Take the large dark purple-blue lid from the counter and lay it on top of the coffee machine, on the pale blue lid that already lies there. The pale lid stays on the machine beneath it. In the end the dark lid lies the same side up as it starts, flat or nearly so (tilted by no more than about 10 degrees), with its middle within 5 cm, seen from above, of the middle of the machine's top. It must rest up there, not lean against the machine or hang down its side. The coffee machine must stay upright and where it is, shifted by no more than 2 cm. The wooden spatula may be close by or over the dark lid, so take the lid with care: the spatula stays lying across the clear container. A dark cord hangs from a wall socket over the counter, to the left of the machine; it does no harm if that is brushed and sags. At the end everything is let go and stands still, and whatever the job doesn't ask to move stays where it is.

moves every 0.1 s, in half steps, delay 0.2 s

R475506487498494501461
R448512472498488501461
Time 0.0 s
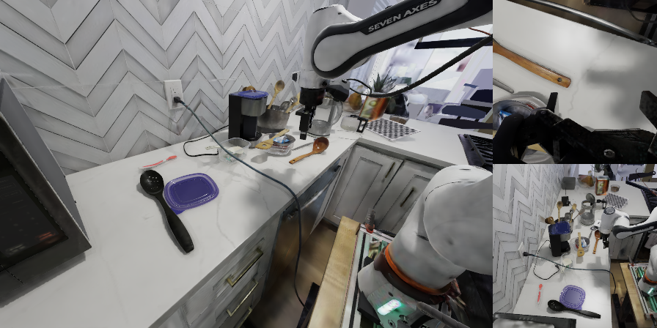C532 R558560401513598512457516411087e619473296

R424516457496480501464
R411520453497476502475
R408522452495474504485
R429518464497480502495
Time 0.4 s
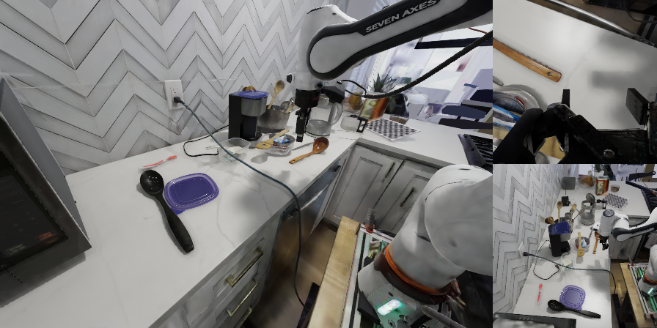C532 R551561397512599512462516409058e618473297

R430516465495478504500
R426516463495474504500
R417516458494470505500
R430514465495476504500
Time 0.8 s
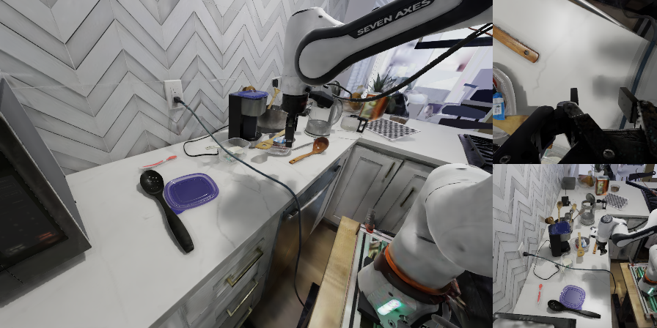C532 R540564391511599512472514405048e616473299

R427514468494474502500
R423514466494472502500
R412514462492468503500
R424508470494474502500
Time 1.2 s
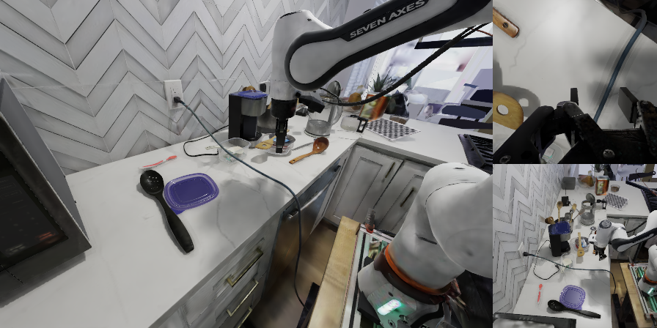C532 R530567384509599511484512402048e614472301

R421508470494472502500
R417510468492470503500
R408512462492466503500
R422508471495472504500
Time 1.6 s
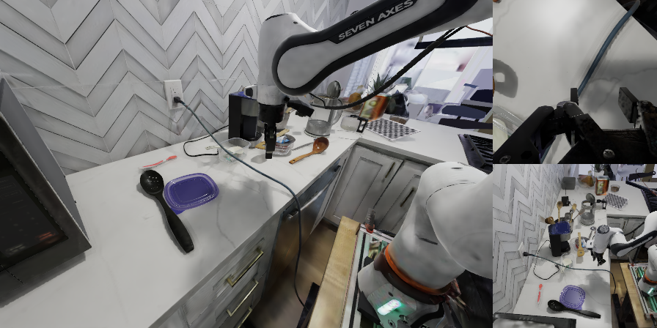C532 R520570378507599509498509400048e610472304

R420510471494472502500
R417510468492470503500
R408512462492468503500
R421510470494474502500
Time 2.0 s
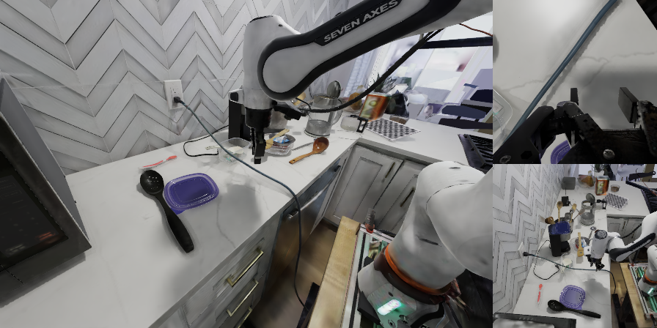C532 R510572373505600508512507401048e605471307

R418510470494472502500
R413512466494470502500
R405512462492468503500
R420510468494474502500
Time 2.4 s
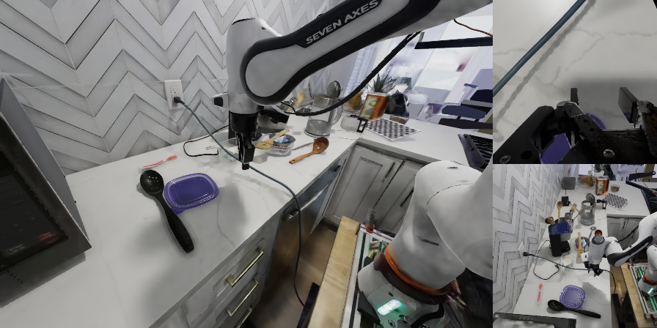C532 R500574367503600506526505404048e599472309

R417512468494476502500
R413512466494474505500
R404514461494472505500
R419512467494478502500
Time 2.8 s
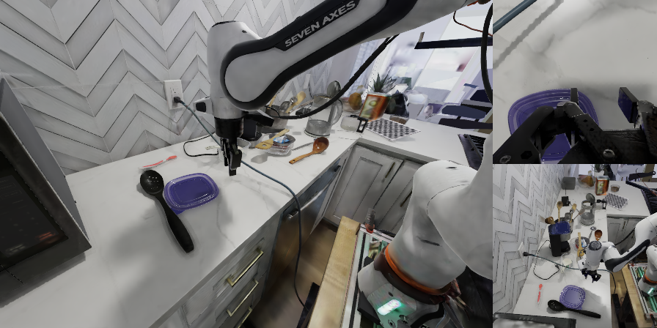C532 R489577361502600504538503408048e592472311

R420520468494478502500
R422524471494480502500
R425526472494480502500
R432524474495482504500
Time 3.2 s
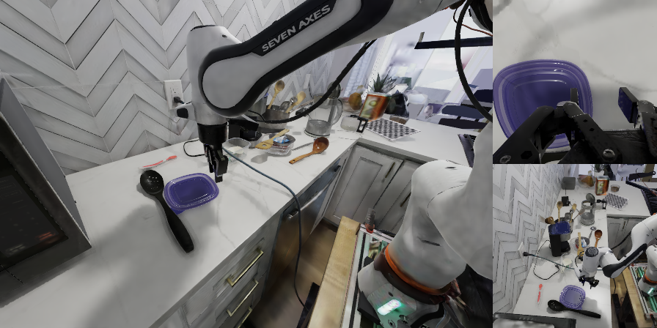C532 R479580355501600502549501413048e585474313

R444518480495486504500
R456518486497492502500
R465516491497494502500
R470516493
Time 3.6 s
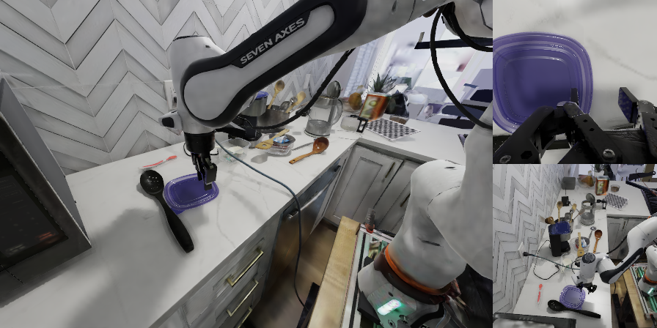C532 R472584352501600501555500416048e579476315

R474516495
R475514494
R475514494
R477514493
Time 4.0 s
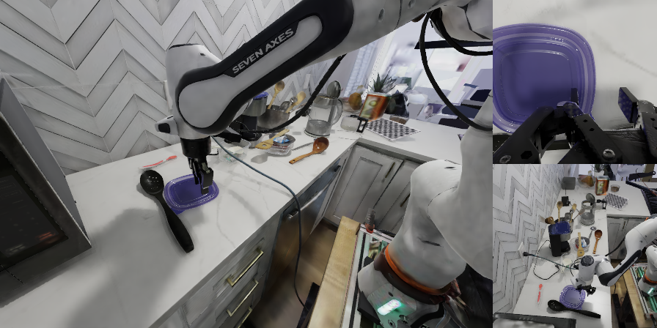C532 R470587351501600501556500417048e576477316

R477510493
R478506494
R481500495
R482496496
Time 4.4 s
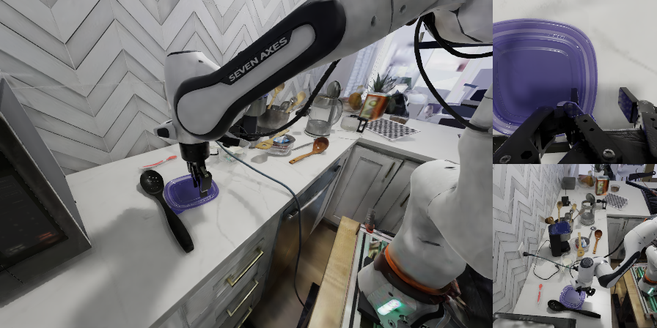C532 R469590351501600500556500417048e575478316

R482496496
R484496495
R485496497
R486496495
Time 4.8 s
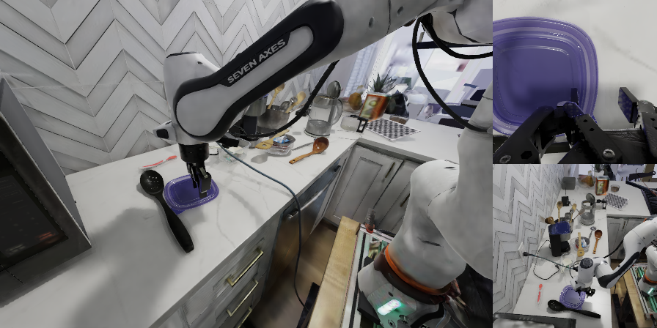C532 R468590350501600500556500417048e574478316

R490498497
R494500499
hold
hold
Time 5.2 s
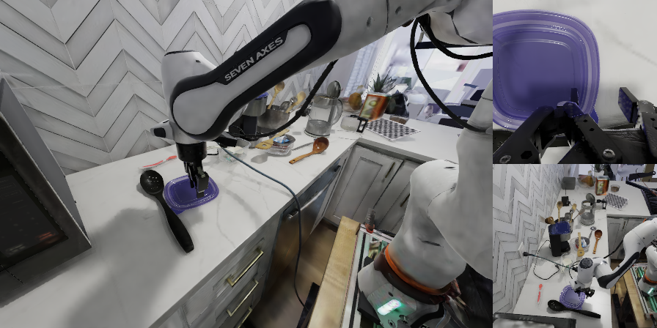C532 R467590350500600500557500418048e573478316

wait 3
R502518499
R505538496500502500500
R505556496
R508568494500504500500
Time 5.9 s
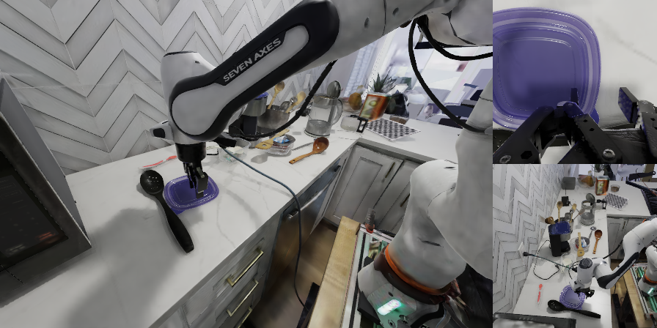C532 R466590350500600500557500418048e573478316

R508560494
R509548495
R509532495
R509522495
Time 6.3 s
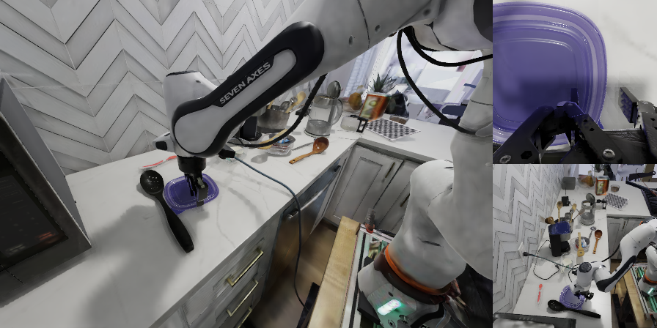C532 R466599350500600499557500418048e569480318

R509512495
R511508494
R511508494500504500460
R511508494500504500460
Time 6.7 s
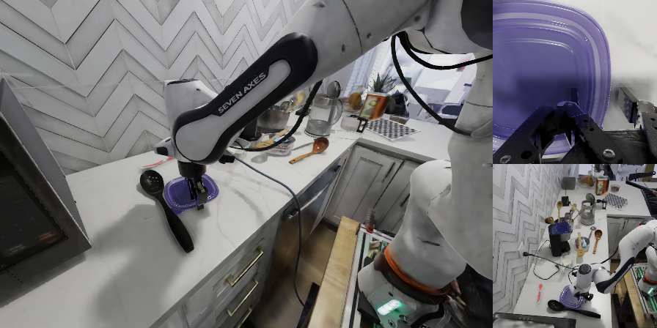C532 R465602350500600499557500418048e568481318

R514508495502504499460
R517512492500504497465
R518512494500504497475
R518512494500504497478
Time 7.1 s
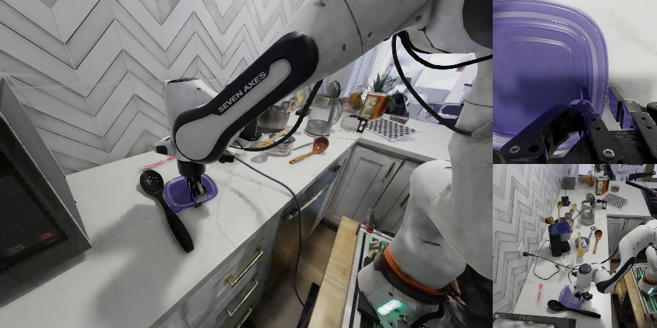C532 R465601350498600500557501418023e568481318

R516512495500502497479
R516512495500502497479
R523506497
R528498501
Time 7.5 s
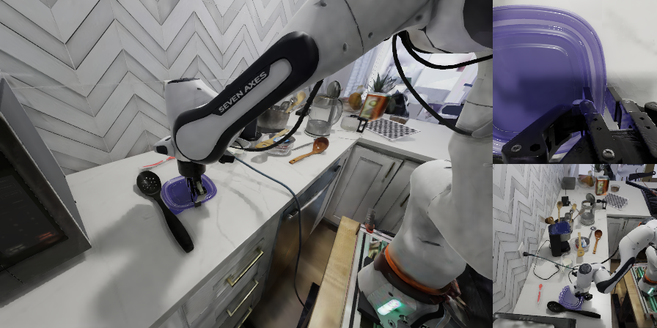C532 R465601350498600500556501417021e568481318

R540488509
R551478517
R547448519
R539418518
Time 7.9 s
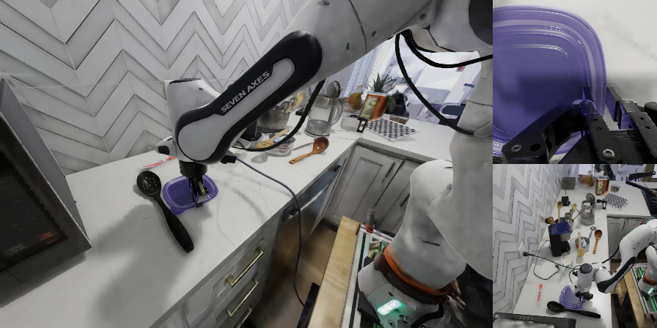C532 R467601350499600500555500417021e569480318

R527400512
R522392509
R516416505
R512442506
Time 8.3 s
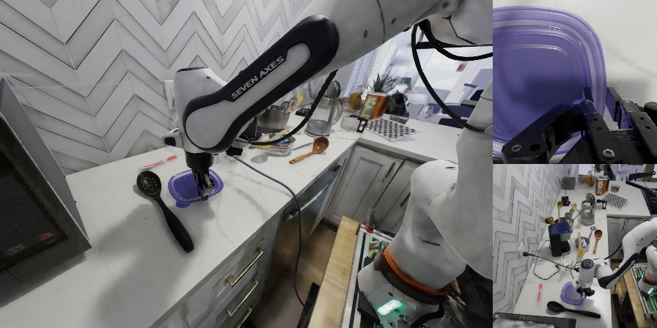C532 R471595352499600500554500416021e574478317

R508464507
R506478508
R506480508
R503480508
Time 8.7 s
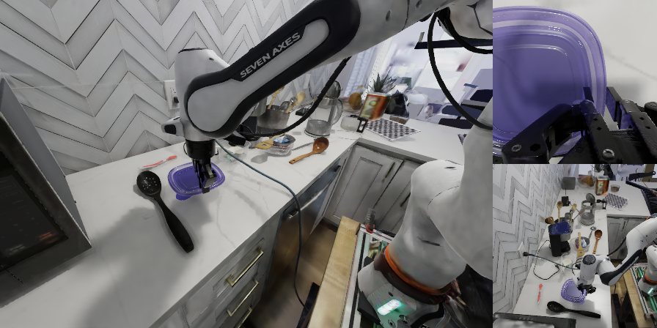C532 R472588352499600500554501416021e578476315

R501482504
R498488501
R500494500
hold
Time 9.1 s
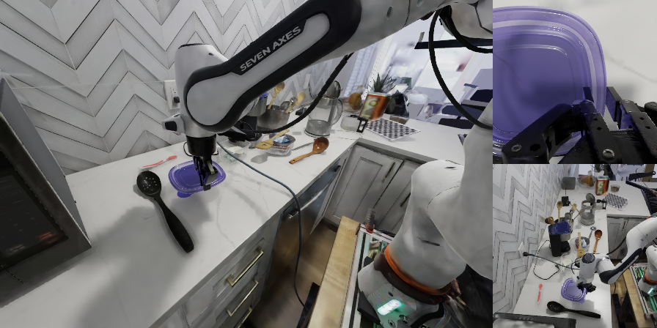C532 R472586353500600500555500417021e579476315

hold
hold
R507482519
R516462541
R528432569
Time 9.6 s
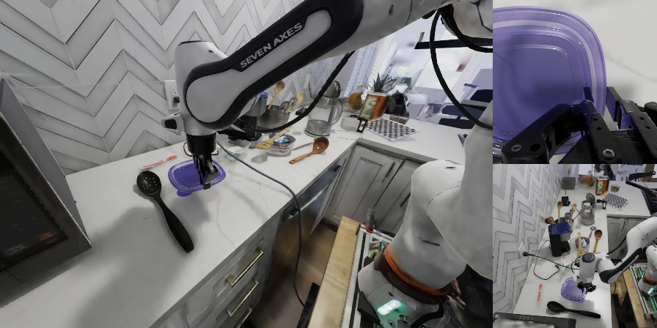C532 R473585353500600500555500417021e579476315

R537408590
R543394601
R544388603
R543390601
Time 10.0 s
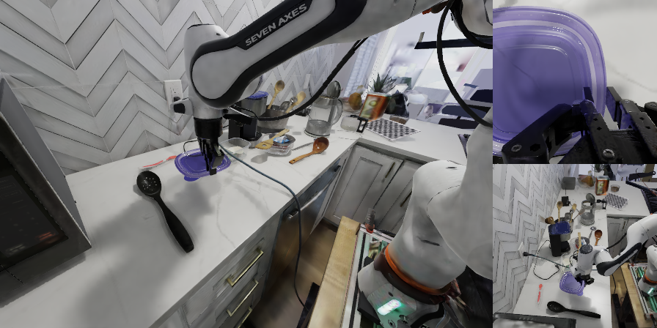C532 R477576363500600500555500417021e582475316

R539394599
R537396600
R534398603
R532398604
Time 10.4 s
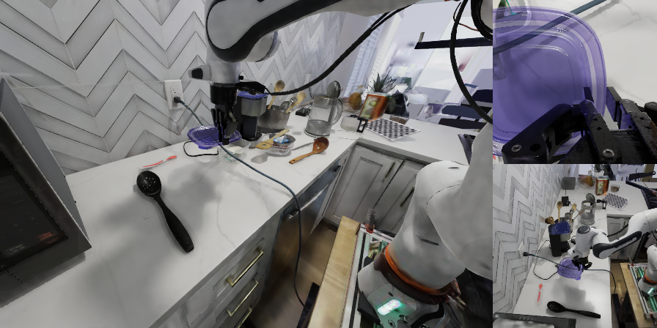C532 R485558379500600500555500417021e587474316

R532400607
R527402610
R524406616
R517426611
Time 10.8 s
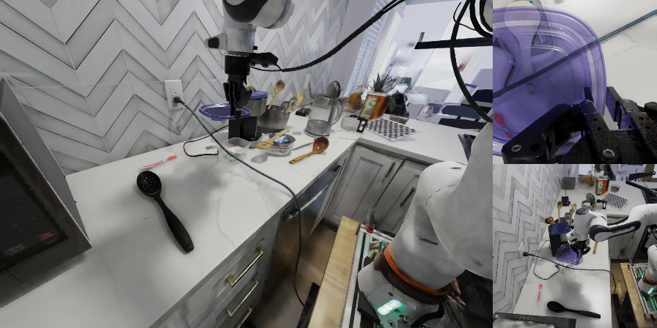C532 R493541394499600500555500417021e588474319

R512444604
R507460598
R507474598
R510482601
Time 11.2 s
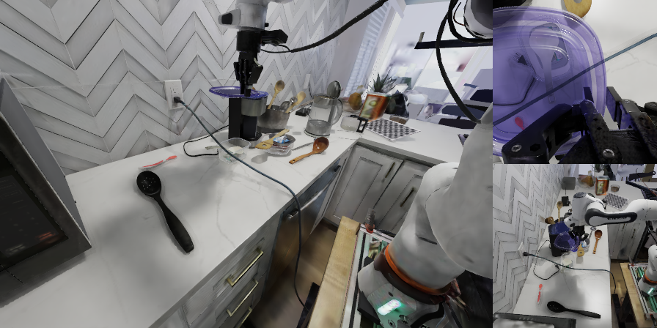C532 R500528408499600499556500417021e585476324

R514488603
R516498606
R517506608
R519510609
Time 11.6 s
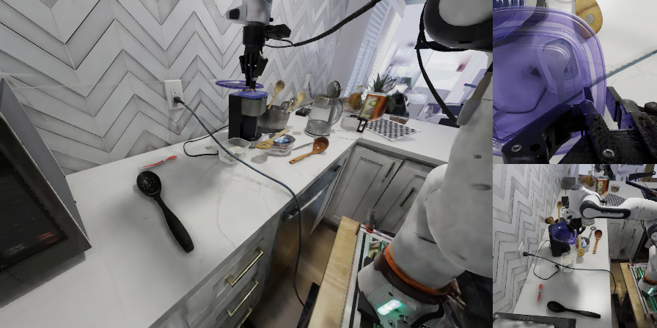C532 R505524420499600499556500417021e580479330

R509512584
R510514585
R511516590
R516516596
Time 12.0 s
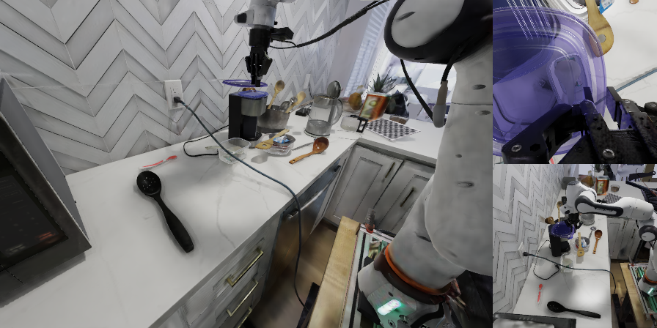C532 R509524433499600499556499417021e577483338

R514516587
R511524580
R507526571
R503528563
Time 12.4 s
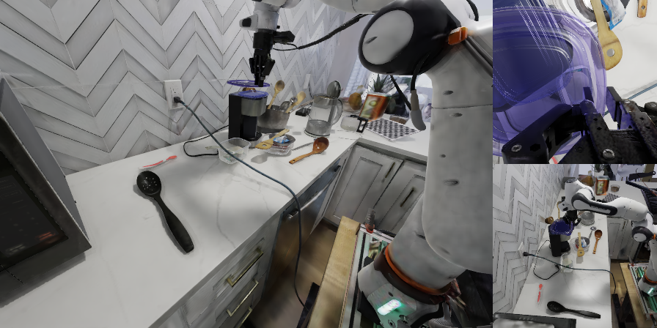C532 R513526443499600498556499417021e574488345

R503526556
R500520543
R498520534
R496522528
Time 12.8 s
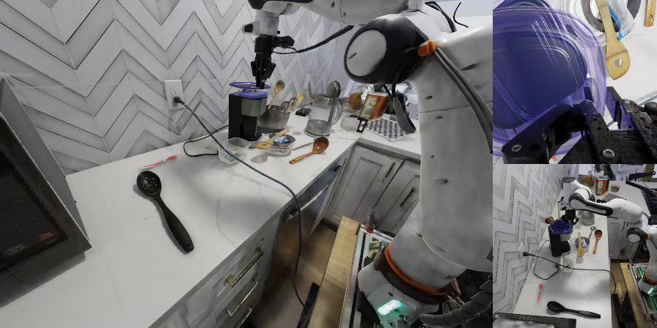C532 R515529449499600498556499417021e573492351

R497524525
R497528525
R497524525
R497528525
